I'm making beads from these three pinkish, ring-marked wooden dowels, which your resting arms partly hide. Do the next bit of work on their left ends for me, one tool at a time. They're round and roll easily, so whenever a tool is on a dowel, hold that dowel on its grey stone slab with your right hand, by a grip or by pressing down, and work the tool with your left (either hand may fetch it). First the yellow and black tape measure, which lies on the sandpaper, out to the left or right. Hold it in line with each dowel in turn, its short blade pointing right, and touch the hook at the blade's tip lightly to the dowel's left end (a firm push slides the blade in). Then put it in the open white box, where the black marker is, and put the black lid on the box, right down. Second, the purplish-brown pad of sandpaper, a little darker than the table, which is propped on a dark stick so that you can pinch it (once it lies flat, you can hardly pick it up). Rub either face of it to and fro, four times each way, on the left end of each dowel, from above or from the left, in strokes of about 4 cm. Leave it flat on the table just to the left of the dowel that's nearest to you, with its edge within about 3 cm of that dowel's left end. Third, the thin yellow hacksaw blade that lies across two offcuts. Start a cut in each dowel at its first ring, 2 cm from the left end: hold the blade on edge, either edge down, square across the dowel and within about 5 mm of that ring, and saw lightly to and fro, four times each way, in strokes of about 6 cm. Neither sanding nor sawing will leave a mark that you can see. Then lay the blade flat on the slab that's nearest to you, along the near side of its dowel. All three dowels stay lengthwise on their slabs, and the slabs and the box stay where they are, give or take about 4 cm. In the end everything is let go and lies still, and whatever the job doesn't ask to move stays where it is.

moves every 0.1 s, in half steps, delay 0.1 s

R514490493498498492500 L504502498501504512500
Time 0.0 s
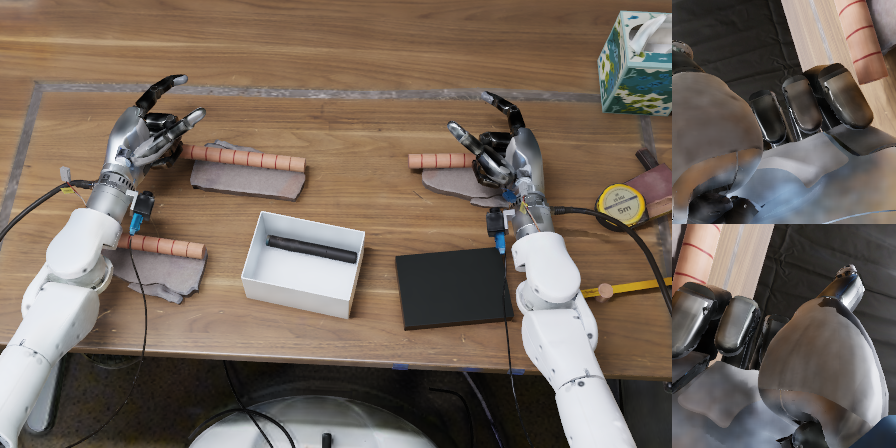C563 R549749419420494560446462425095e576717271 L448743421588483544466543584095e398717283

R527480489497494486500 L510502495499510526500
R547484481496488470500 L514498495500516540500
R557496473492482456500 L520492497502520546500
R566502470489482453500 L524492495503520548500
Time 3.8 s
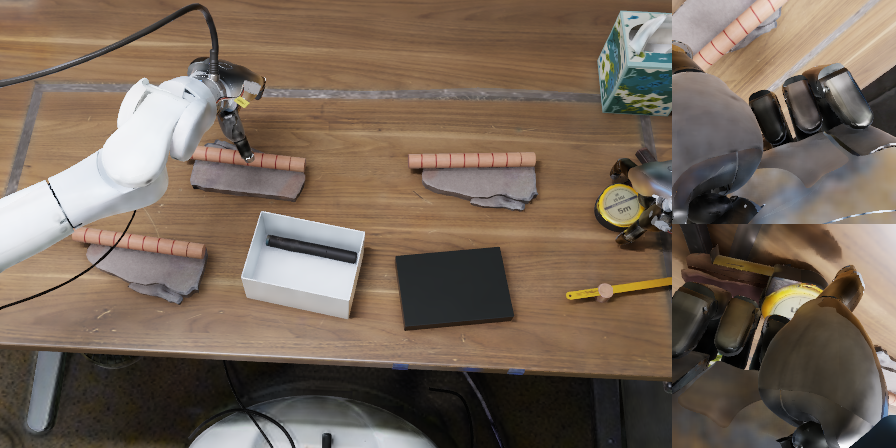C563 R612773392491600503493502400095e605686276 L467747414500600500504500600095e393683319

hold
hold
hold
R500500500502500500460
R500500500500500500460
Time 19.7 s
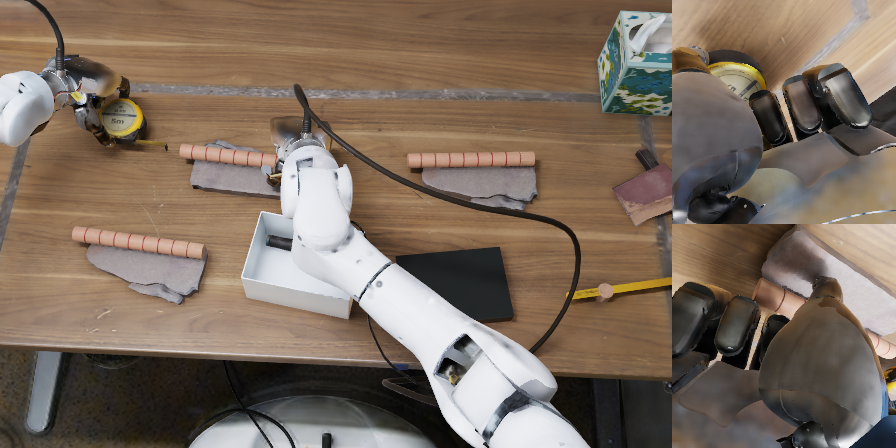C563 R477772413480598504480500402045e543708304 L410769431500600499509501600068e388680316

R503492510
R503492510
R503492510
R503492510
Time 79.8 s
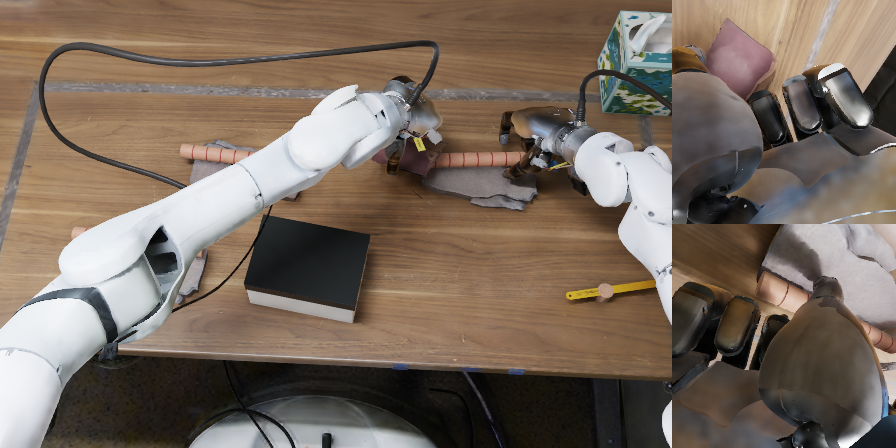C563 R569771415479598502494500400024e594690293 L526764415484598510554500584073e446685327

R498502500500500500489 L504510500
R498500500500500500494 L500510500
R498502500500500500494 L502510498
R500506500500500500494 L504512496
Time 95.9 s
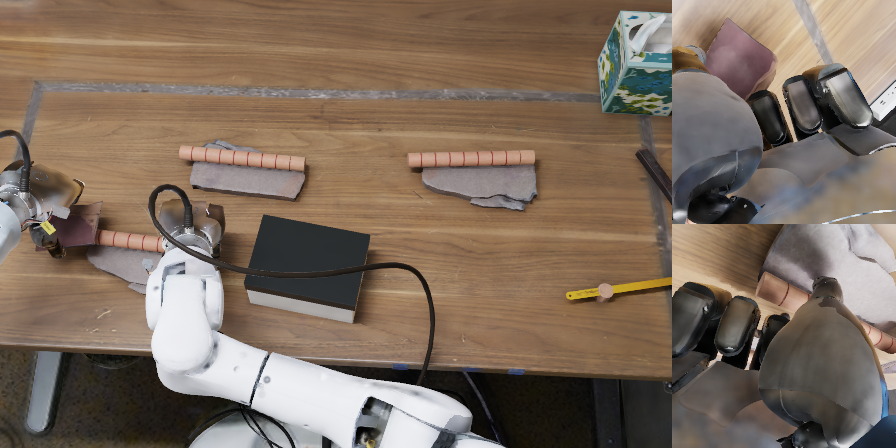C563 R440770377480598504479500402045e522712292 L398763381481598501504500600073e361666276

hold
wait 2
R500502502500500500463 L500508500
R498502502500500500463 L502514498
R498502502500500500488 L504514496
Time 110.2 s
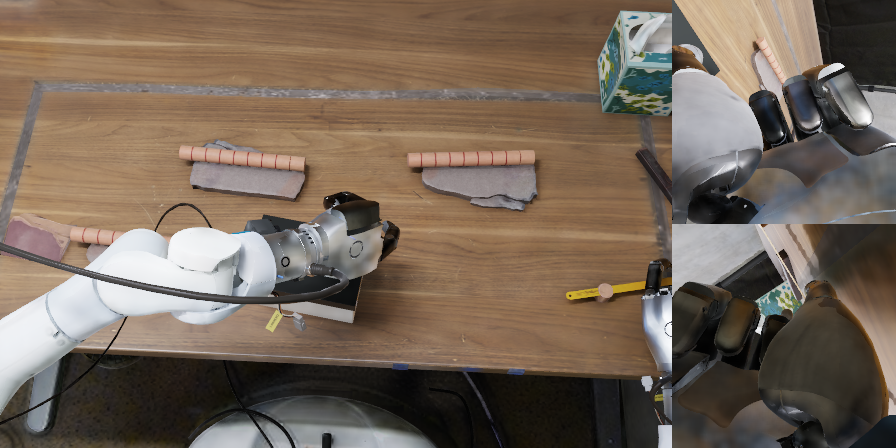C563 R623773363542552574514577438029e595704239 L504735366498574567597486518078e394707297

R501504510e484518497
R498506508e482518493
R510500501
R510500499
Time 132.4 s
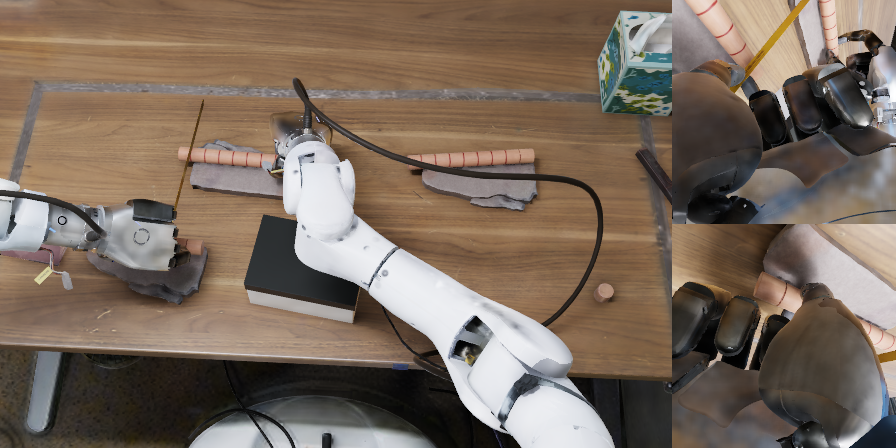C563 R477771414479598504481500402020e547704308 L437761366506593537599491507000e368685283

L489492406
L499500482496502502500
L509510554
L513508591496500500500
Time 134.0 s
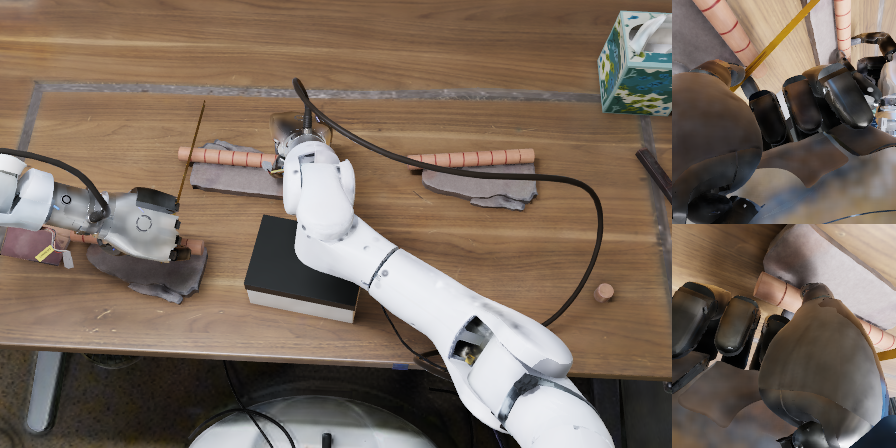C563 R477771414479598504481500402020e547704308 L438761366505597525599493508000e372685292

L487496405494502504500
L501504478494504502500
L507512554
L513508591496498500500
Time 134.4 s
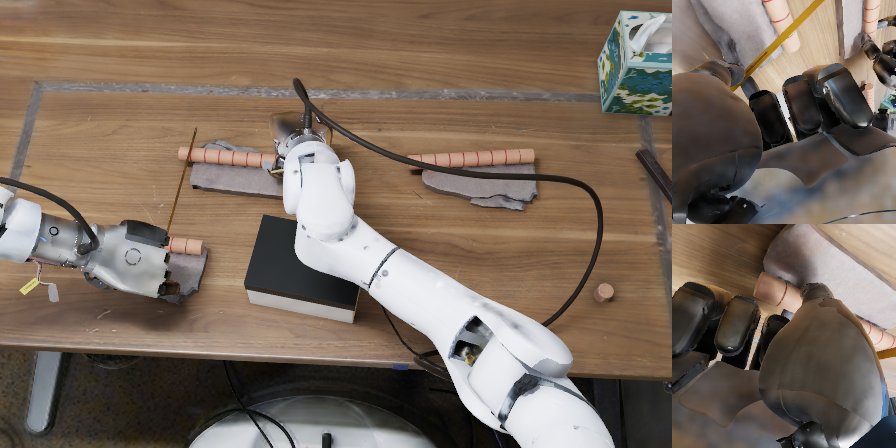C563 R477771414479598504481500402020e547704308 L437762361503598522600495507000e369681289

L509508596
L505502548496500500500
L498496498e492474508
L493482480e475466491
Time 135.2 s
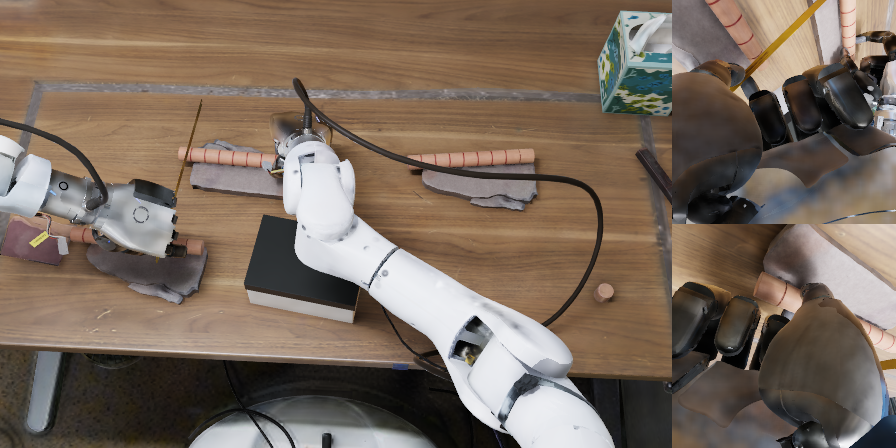C563 R477771414479598504481500402020e547704308 L438758369503598519600495508000e372680298

hold
R500500500500500500533 L485496485
R500500500500500500533 L472492469
R496468498500500500516 L455494452
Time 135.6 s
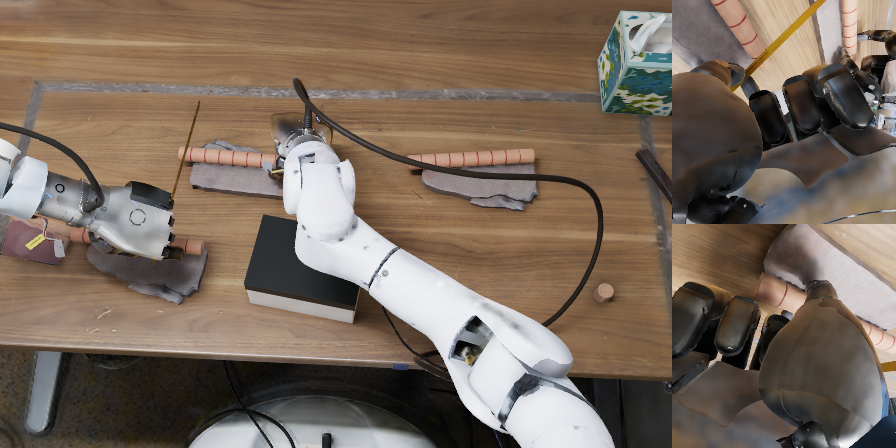C563 R477771414479598504481500402044e547704309 L434757367502598519600496508000e370677295

R492434494 L449496441
R448428465 L442498433
R410446429 L444498431
R382478398 L442500431
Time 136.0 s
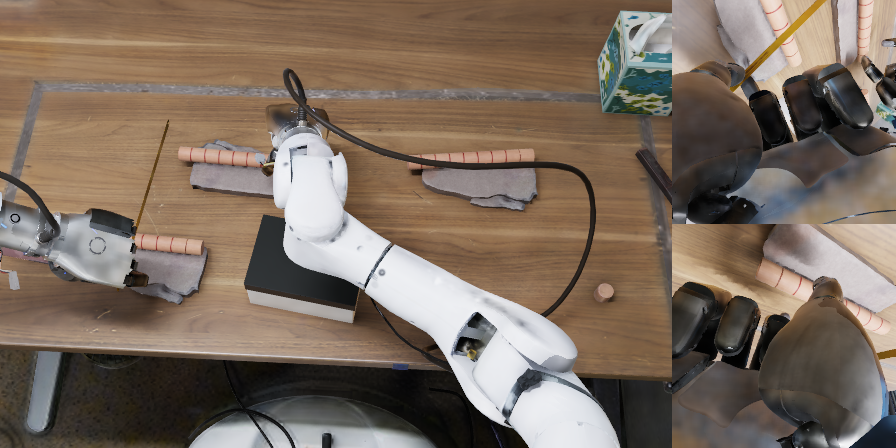C563 R470760407480598504479500402045e545703309 L423756354503598520600496508000e363669284

R388494396 L442502431
R394504398 L444502431
R394510400 L438494429e491524404
R413522415 L422490422e492544386
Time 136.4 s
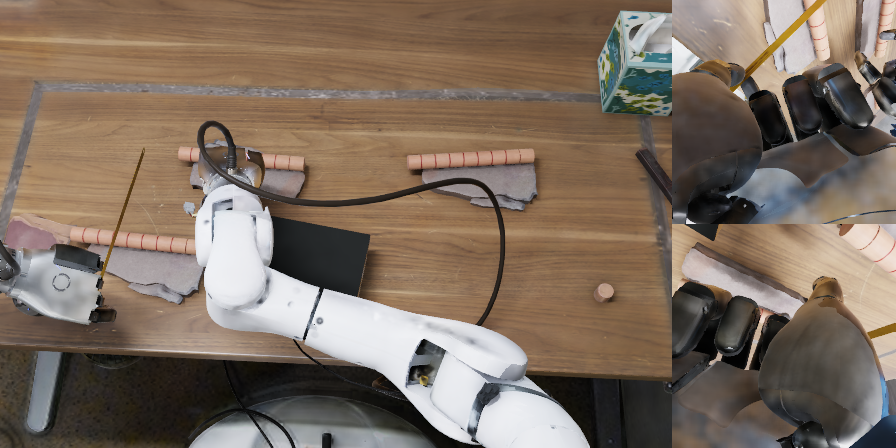C563 R448759386479598504480500402045e533706304 L415757344503598519600496506000e360664272

R434532431 L407488413e491544374
R468542464e457524452 L401488417502494502500e492526380
R485546485e471526451 L412488429502494502500e493504400
R502546492 L452498461
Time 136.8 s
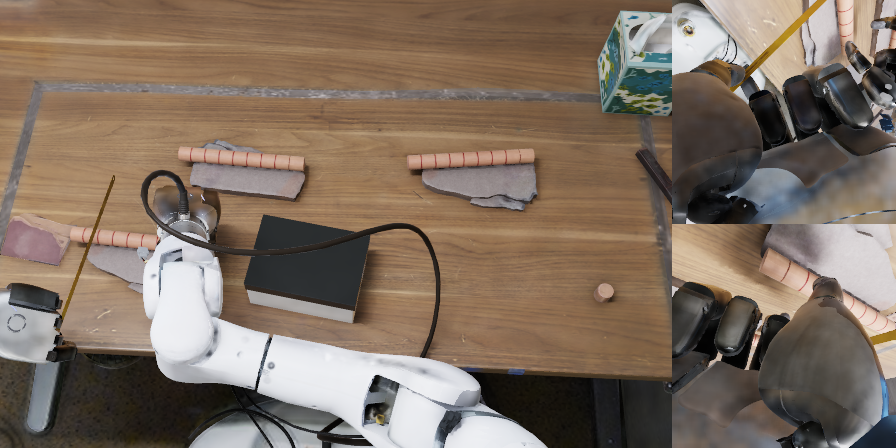C563 R439767378479598504481500402045e524710297 L400757329503598519600496507000e359670258

R502530498 L485508489
R496510502 L496510496
L496506496
R496496502
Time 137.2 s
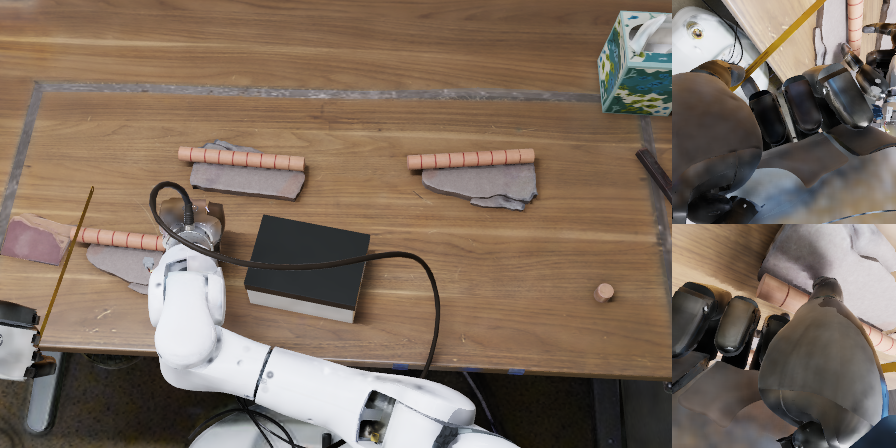C563 R440771377480598504480499402045e523712294 L399758328503598520600496507000e359669253

R496496502
R496496502
R498496502
hold
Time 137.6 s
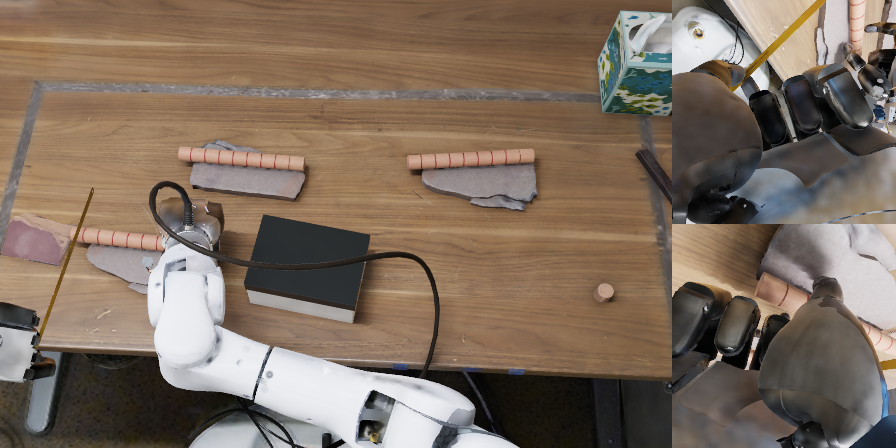C563 R439771377479598504481500402045e523712294 L398758328503598520600496507000e359669253

hold
R498500502500500500463 L502504500
R498500502500500500463 L502510498
R500500502500500500489 L500512498
R500500500502500500495 L498510498
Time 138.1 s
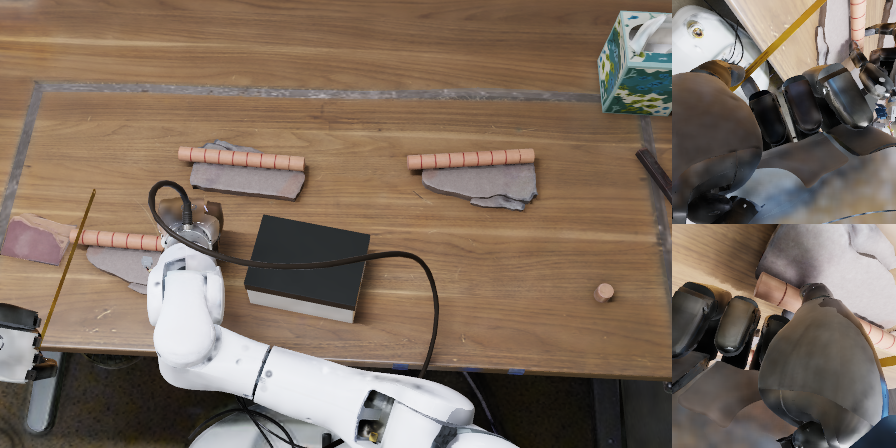C563 R439770377479598504481499402019e523712294 L399759327503598520600495507000e359669253

R500502500502500500495e491506486 L498510500
R500506498500500500495e489506483 L498510500
R498510494496502500504 L504514538498498502500
L508516576494498502500
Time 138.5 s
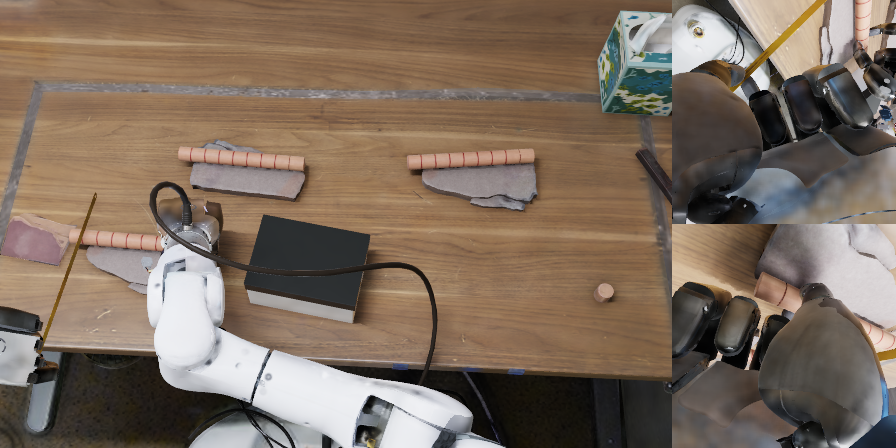C563 R439771378479598504480500402019e522712292 L400761330504598519600495508000e359669254

L493508518494500502500e502486536
R504502500 L472506435494498504500
R504502500 L491494400492498498500
L493480410
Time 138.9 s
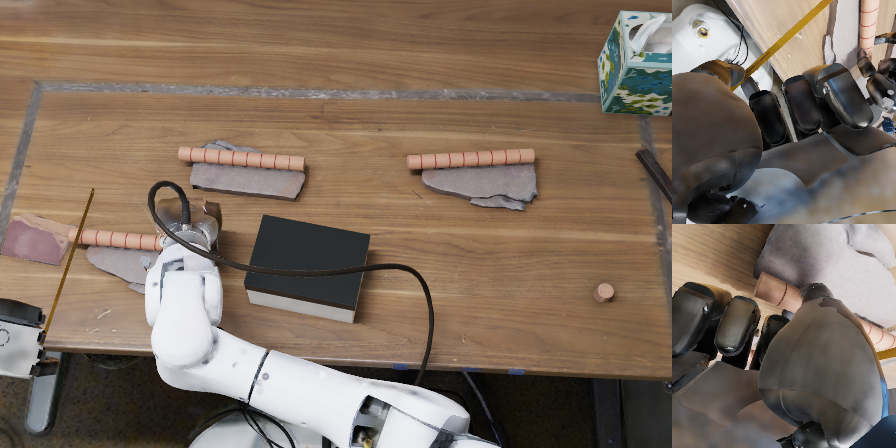C563 R439771378479598504480500402019e521712292 L398762324502599515600496508000e359667258

Re495508486 L501492488496500502500
Re495508484 L507504558
R498504498 L503510594498502504500
L499518588494500502500
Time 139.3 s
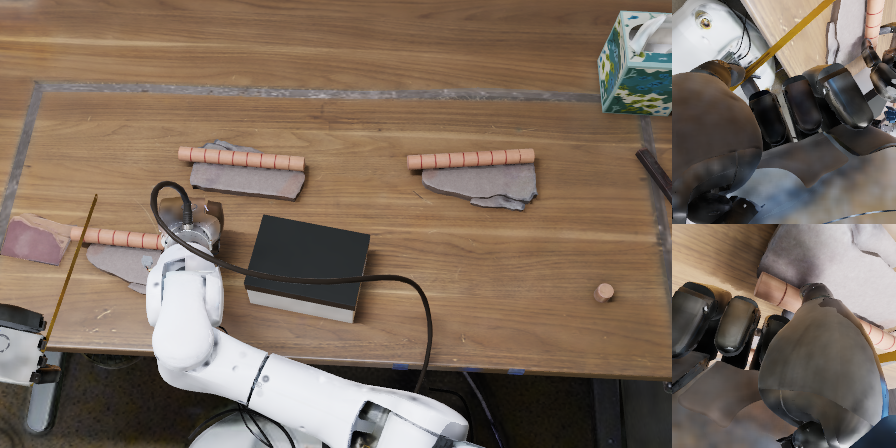C563 R439771378479598504479500402019e521713291 L401760331504599513600496507000e359664259

L485514511494498504500
L489502447492498500500e495548448
L494490418494500500500
L495484410496500498500
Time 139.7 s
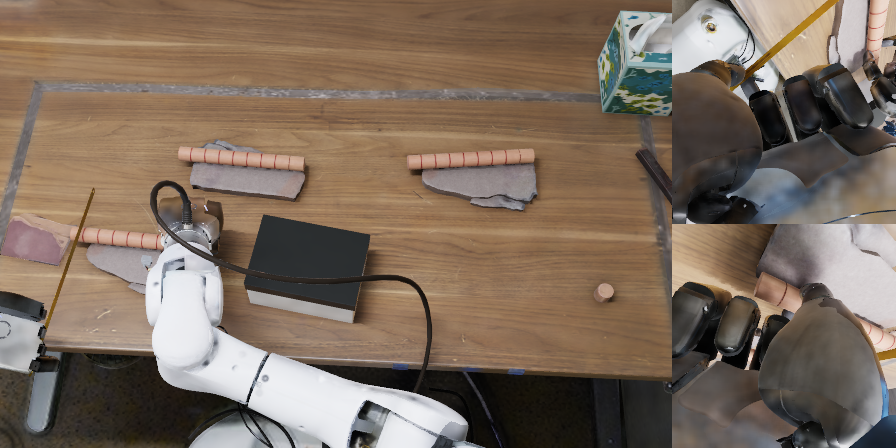C563 R439771378479598504480500402019e521713290 L398762324501600508600499509000e359664264

L503490488496500500500
L507504558
L501512592498500504500
Re497506488 L495520586494500504500
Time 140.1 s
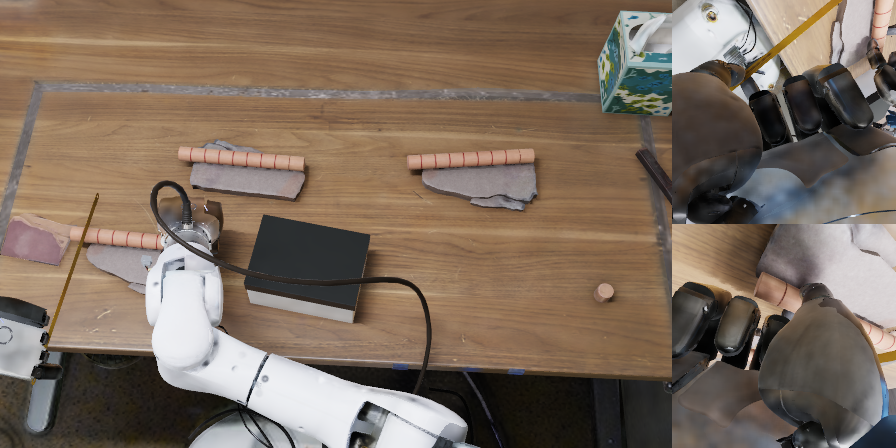C563 R439771378479598504480500402019e520713290 L400761330501600507600498508000e359662265

Re497506488 L495510520492500502500e504520536
L500496470492500500500e499510486
L494490424494500500500
L489488400494500500500
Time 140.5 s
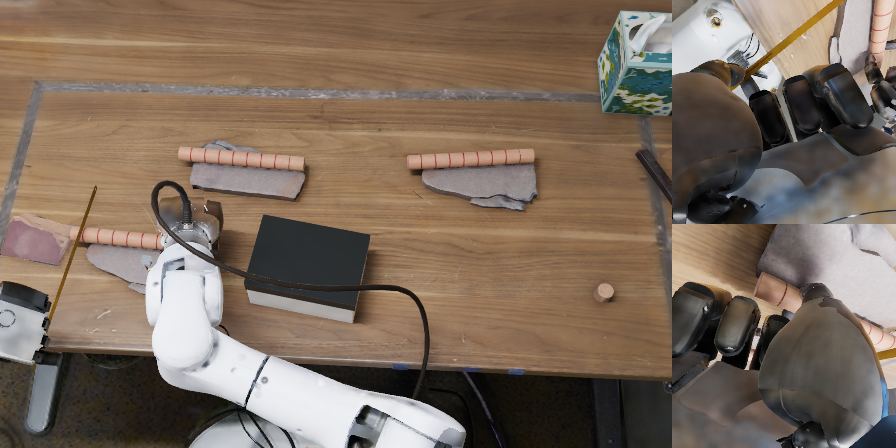C563 R439771378479598504480500402019e520713289 L399762326500600502600500508000e360664269

L497490476
L507498558496500500500
L501512594
L499520592492498504500e517544597
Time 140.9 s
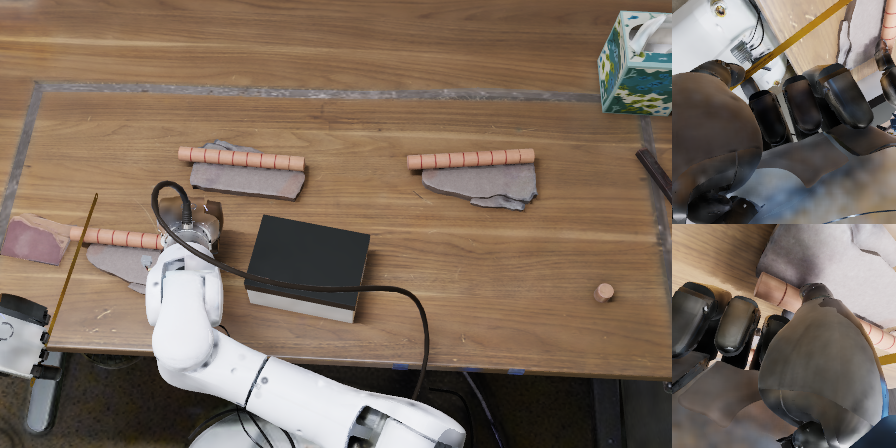C563 R439771378479598504480500402019e520713289 L399761328501600500600499508000e360663269

L500508534492500502500e505502556
L499494480492500500500e500478508
L488490429492500502500
L487492403494502502500
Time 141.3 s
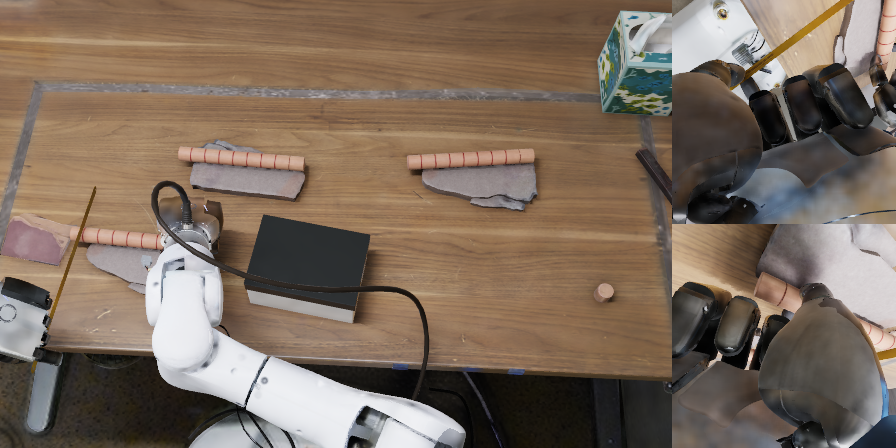C563 R439771378479598504480500402019e520713289 L398761327500600496600500509000e360664273

L496494468494502502500e499490484
L502496534e506516540
L502506582496500502500
L515514599e519532601
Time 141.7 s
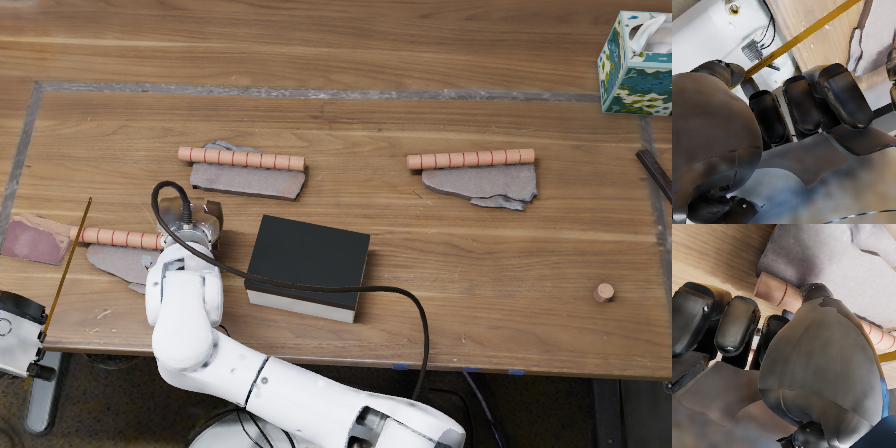C563 R439771378479598504480500402019e520713289 L398761327499600494600502509000e360664274

L512508567e515506583
L506502536494502500500e509490558
L501482510e502474528
L499466490
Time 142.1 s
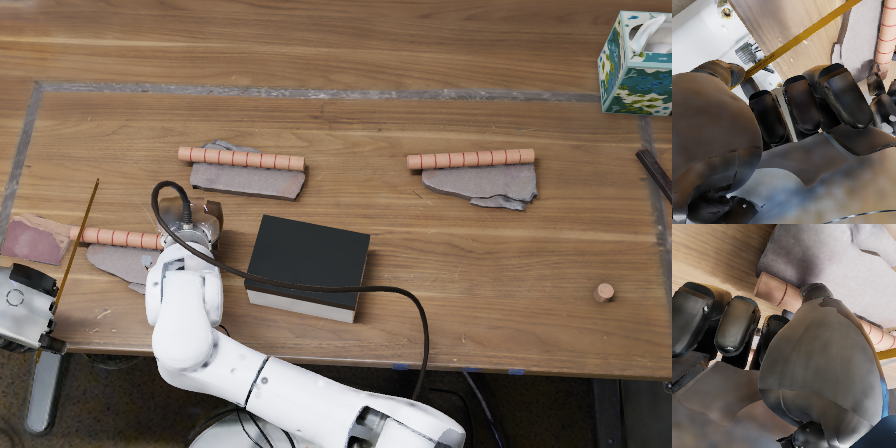C563 R439771378479598504480500402019e520714289 L399761334499600491600501509000e361664281

L497476490
Re497504490 L502494498
Re497504490
hold
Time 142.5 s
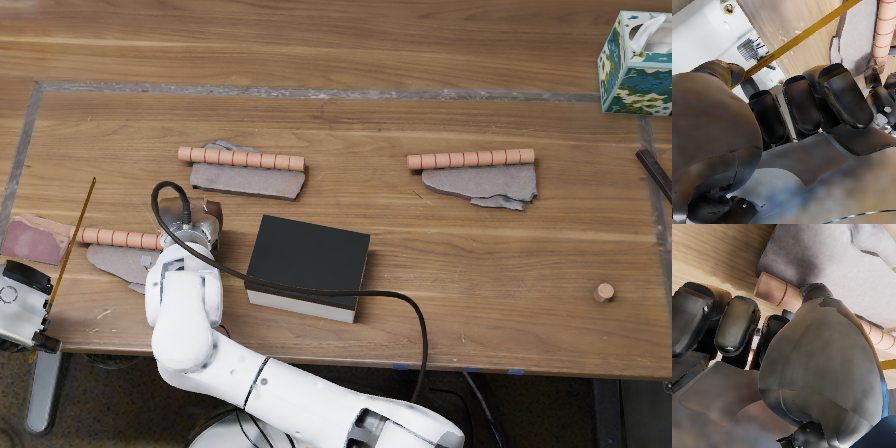C563 R439771378479598504480500402019e519714288 L399758333499600491600501509000e361661282

hold
hold
R500500500500500500540
R500500500500500500540
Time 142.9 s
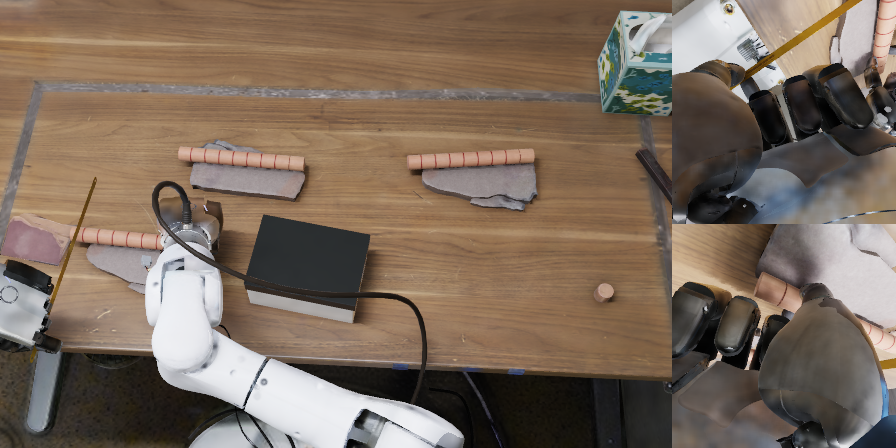C563 R439771377479598503480499402032e519714288 L399758333499600491600502508000e361661282

R502494504502500500526
R500490506504500500509
R500492506
R498492506
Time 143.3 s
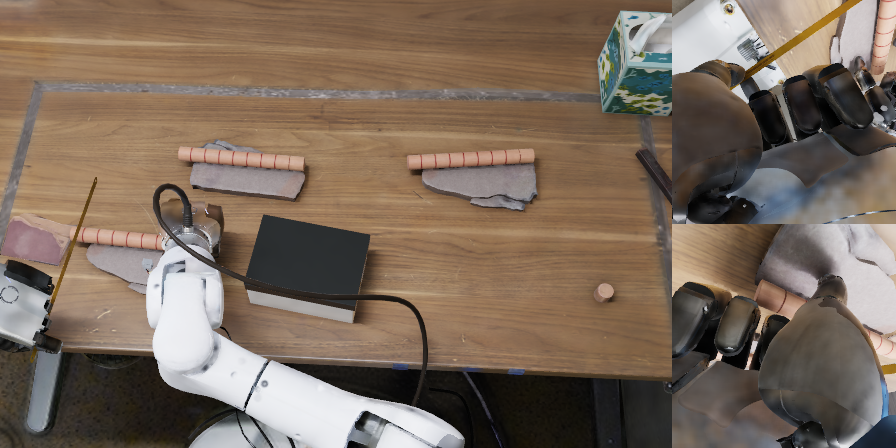C563 R439772377480598503480499402057e519714287 L399758333499600491600502508000e361661282

R498494504
R498494504
R506466504
R512434505
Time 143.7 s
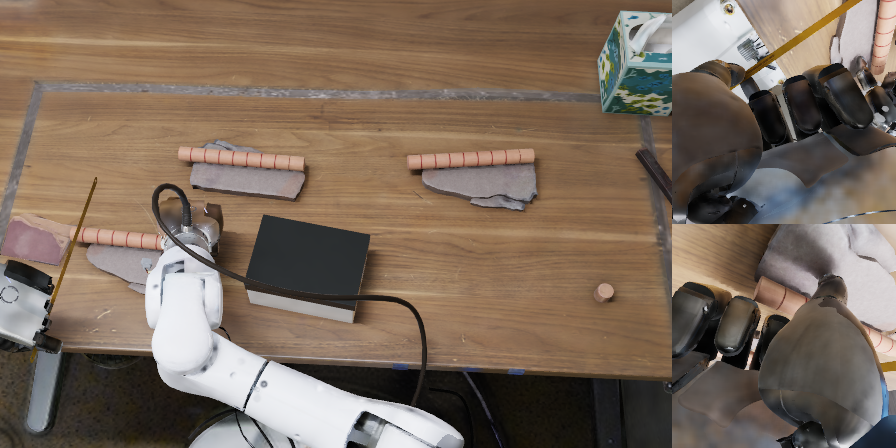C563 R440770377480598503480499402057e522714289 L399758333499600491600502508000e361661282

R555422517
R597428523
R622440525 L512498507504490496500
R613436524e602510500 L527496517510480491500
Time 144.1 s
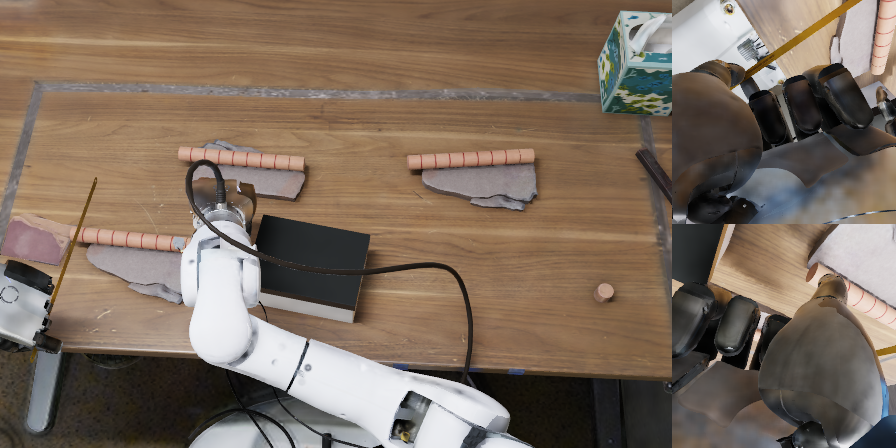C563 R458758380481598503480499402057e537715294 L401758333501600491599500511000e361662280

R618442526e600508489 L538502528515466489500
R623452521 L548504537519456485500
R627454523 L556506543523448483500e495544402
R626452525 L565508549525440479500e499590374
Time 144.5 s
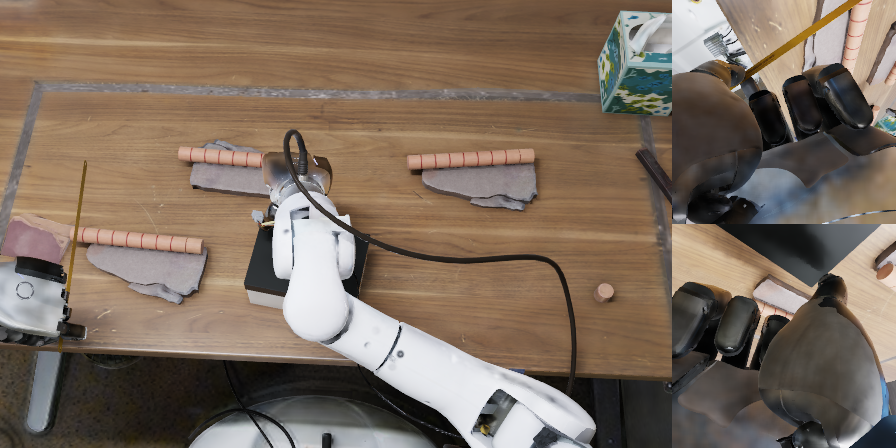C563 R484749385480598503480499402057e559714292 L410759338510599502595490530000e361668268

R628454527 L567504548527434477500e510610353
R630454527 L550500543525438479500e523596361
R632452529 L552498537523450481500
R634454529 L562502537521456481500
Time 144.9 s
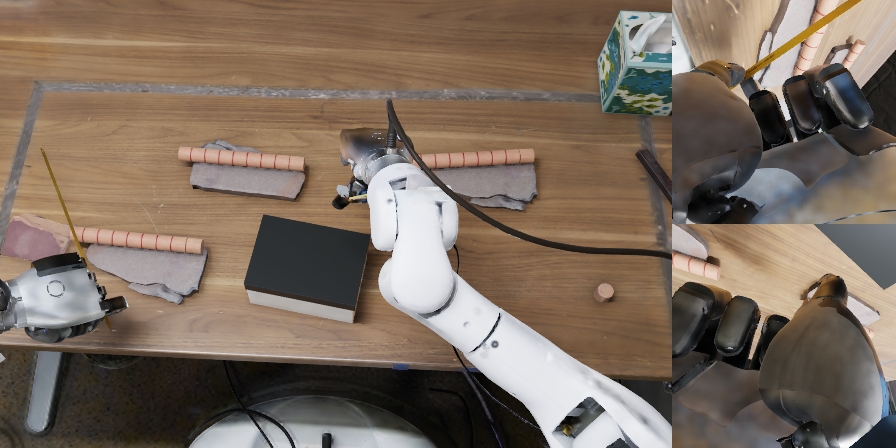C563 R510741389480598503481499402057e577709288 L423761348519595526571468562000e365686246

R636456529 L568506530519456481500
R638456529 L570508530519456481500
R638458529 L574508528519456479500
R642462530 L574510528519456479500
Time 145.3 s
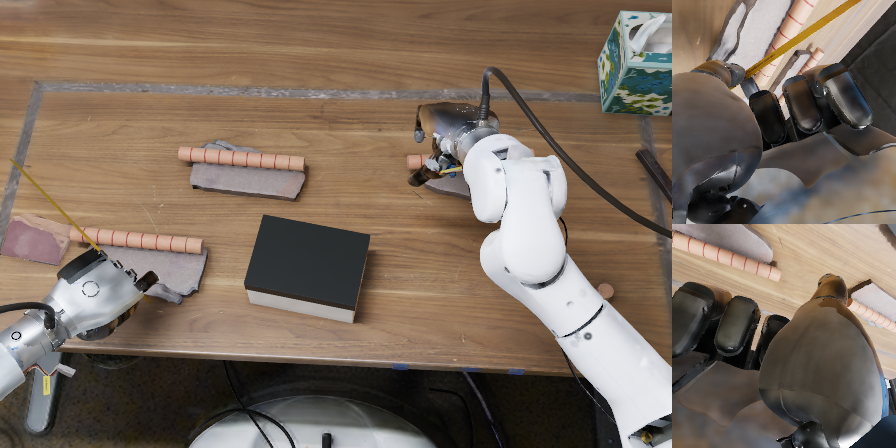C563 R536733394479598503481499402057e591702281 L435763356518587546543450576000e380701230

R626470525 L576508530519456479500
R607478522 L576508532519456477500
R567500512 L576508532521456477500
R538518508 L572516532519456479500
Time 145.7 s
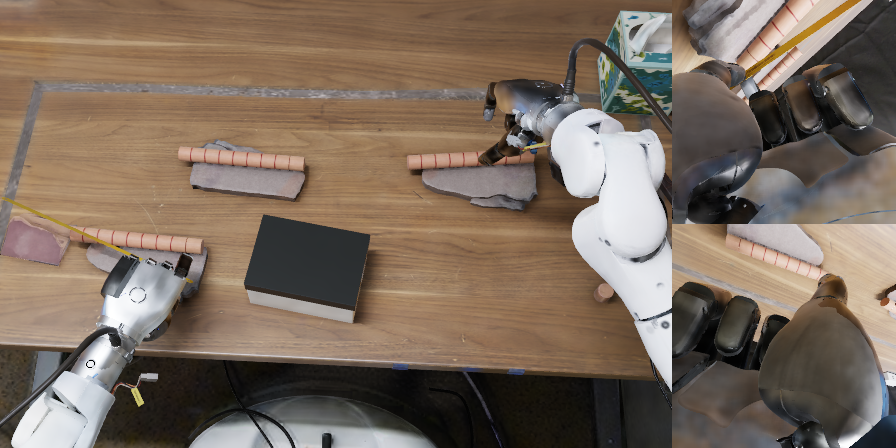C563 R556729398480598505480501402057e598697277 L447764364511576565510435575000e404715223

R512520501 L564520527515464481500
R506510500 L555522521511474485500
L529534510506486492500
L512542501
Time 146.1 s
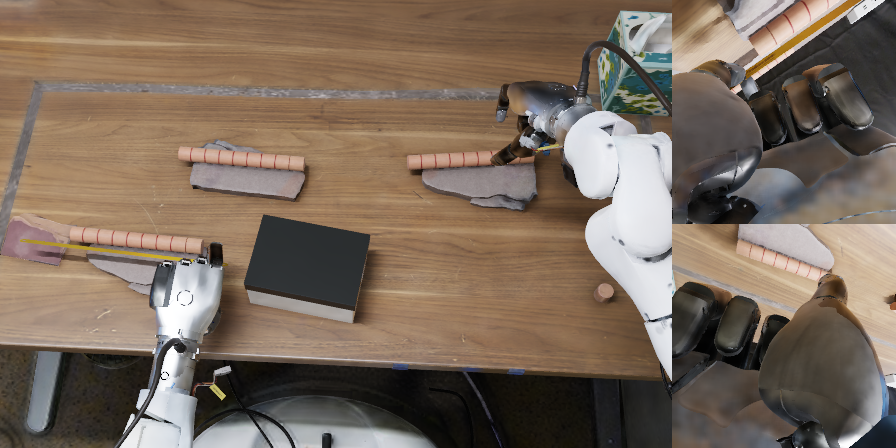C563 R558732398480598504480500402057e598697276 L458768368505568573488428568000e424722224

L496536500
L496524500
L496512500
L496506500
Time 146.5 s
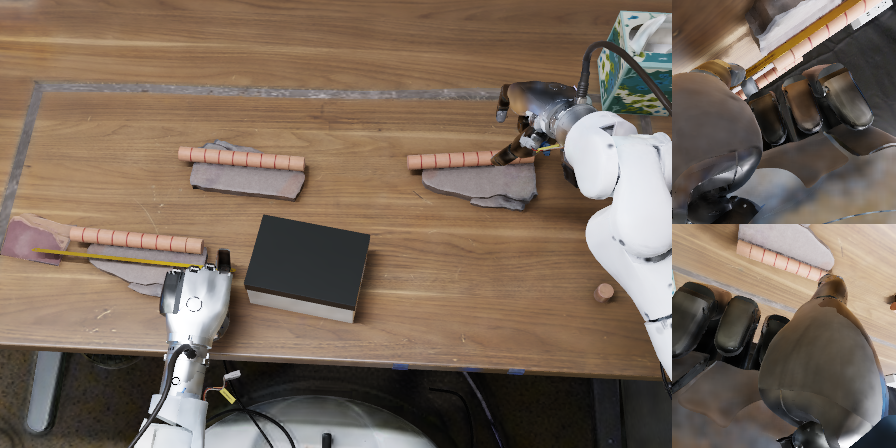C563 R558732398480598504480500402057e598697276 L458773368505569572488428569000e426723226

L496502500
L496502500
hold
hold
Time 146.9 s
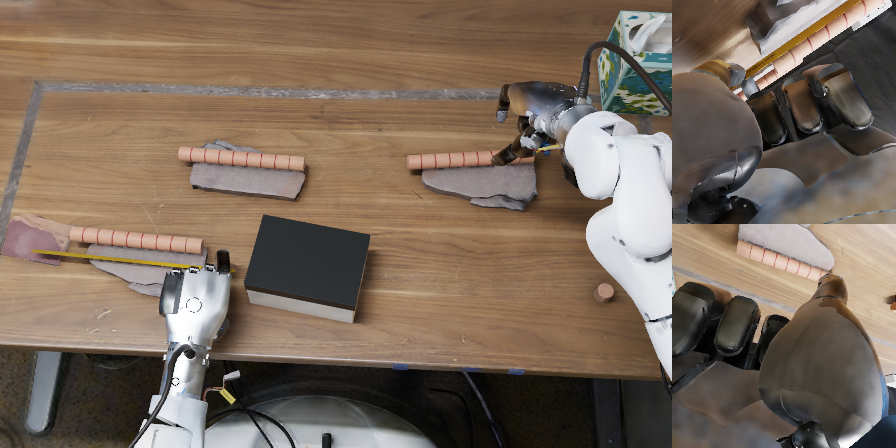C563 R558732398480598504480500402057e598697276 L458773368504569572488428569000e427723226

hold
hold
L500500500500500500516
L500500500500500500516
L500500500500500500510
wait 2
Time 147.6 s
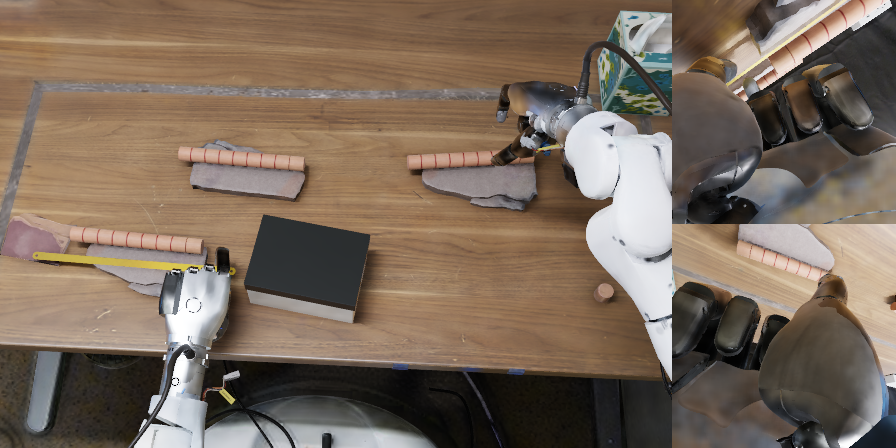C563 R558732398480598504480500402057e598697276 L458773368504569572488428569013e427723226

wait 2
L500500498
L500502496
L499502488
L501502480
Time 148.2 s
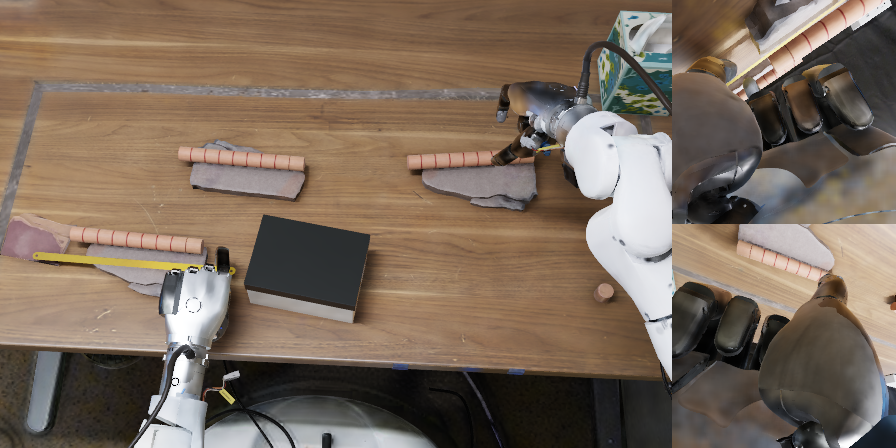C563 R558732398480598504480500402057e598697276 L458773368504568573488428568013e426722226

L503502476
L507498476
L511476481
L515456487
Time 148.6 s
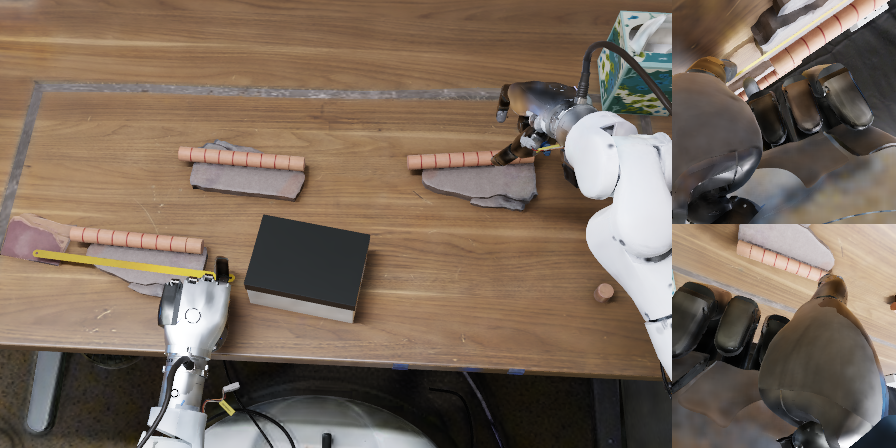C563 R558732398480598504480500402057e598697276 L458772364504569572488429569013e426721223

L514428505
L513412519
L509400524
L507402520
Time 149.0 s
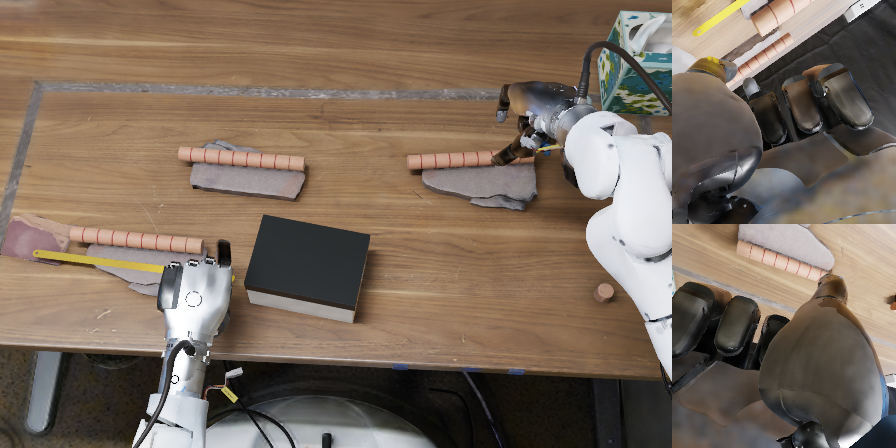C563 R558732398480598504480500402057e598697276 L460756367504569572487429569013e425720220

L504424508e482498499
L504440500e482498497
L506470498
L504488498
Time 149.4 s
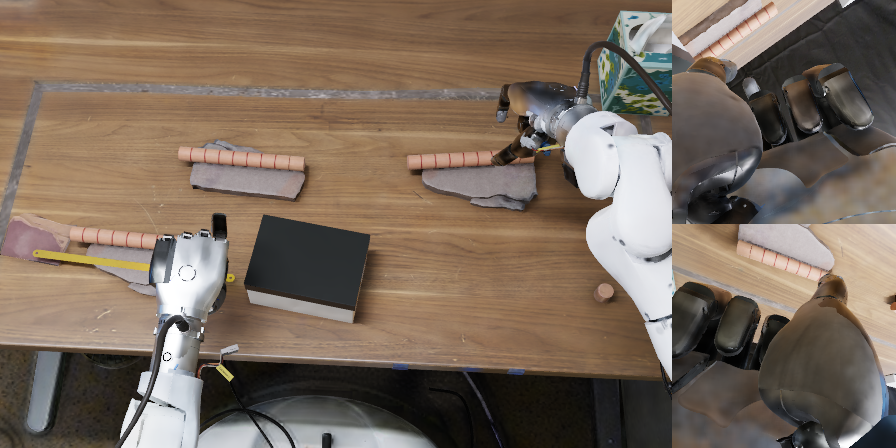C563 R558732398480598504480500402057e598697276 L460744368504568573487428568013e423720220

L504502496
L502502498
L502502498
L502502498
